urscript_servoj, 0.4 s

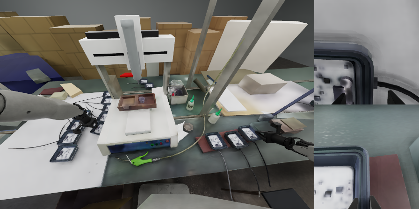R joints -24 -96 71 86 -92 7 16, 462 -693 68, 76 11 -64, 9 -99 -6, 10. L joints -59 131 0 -80 -71 -33 -23, 516 579 59, -2 -7 -100, 24 97 -7, 38. Torso joints -318. Base. Camera 157 60 700, 69 1 -73, 0 -100 -1
servoj([-0.4192, -1.6712, 1.2363, 1.4931, -1.6120, 0.1161, 0.2861]) # right
rq_move(226) # right
servoj([-1.0266, 2.2830, -0.0038, -1.3969, -1.2335, -0.5759, -0.4015]) # left
rq_move(148) # left
set_torso([-0.318])
set_base([0.000, 0.000, 0.0000])

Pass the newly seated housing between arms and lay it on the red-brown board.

servoj([-0.4219, -1.6690, 1.2351, 1.4951, -1.6120, 0.1132, 0.2845]) # right
rq_move(255) # right
servoj([-1.0266, 2.2830, -0.0034, -1.3969, -1.2349, -0.5759, -0.4026]) # left
rq_move(143) # left
set_base([0.000, 0.000, 0.0001])
